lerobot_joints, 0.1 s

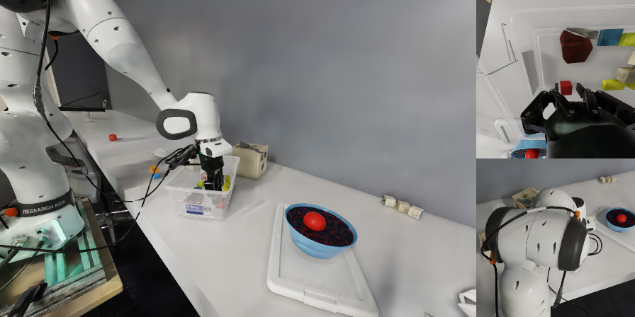R joints -34 4 -4 -141 -2 155 18, 410 -315 36, 10 -11 -99, 79 61 1, 50. Camera 63 -749 370, 67 67 -32, 71 -70 5
{"j1.pos": -33.5, "j2.pos": 4.1, "j3.pos": -3.6, "j4.pos": -141.4, "j5.pos": -2.0, "j6.pos": 155.0, "j7.pos": 17.6, "grip.pos": 57}

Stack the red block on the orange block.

{"j1.pos": -33.6, "j2.pos": 5.9, "j3.pos": -3.8, "j4.pos": -140.1, "j5.pos": -3.4, "j6.pos": 155.4, "j7.pos": 17.1, "grip.pos": 57}
